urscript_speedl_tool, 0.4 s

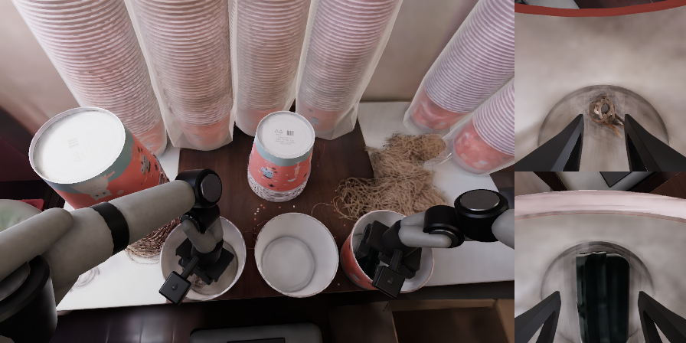R 281 629 108, -15 96 -23, -86 -1 51, 64. L -103 651 82, -22 91 -36, -85 0 52, 33. Camera 693, 3 88 47, 100 -4 0

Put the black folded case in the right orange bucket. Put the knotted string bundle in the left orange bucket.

speedl(in_tool([0.008, 0.000, -0.035, 0.00, -0.01, 0.00]), a=5) # right
rq_move(70) # right
speedl(in_tool([0.010, 0.001, -0.036, -0.01, -0.02, 0.00]), a=5) # left
rq_move(161) # left
